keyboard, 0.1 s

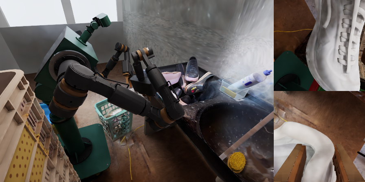R 64 491 639, 27 96 10, 77 -15 -62, 21. L -54 479 786, 9 60 -79, -24 -76 -60, 72. Camera 499, 0 57 83, 100 0 0

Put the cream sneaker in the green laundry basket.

R> a2 f5 w8 q1 x21
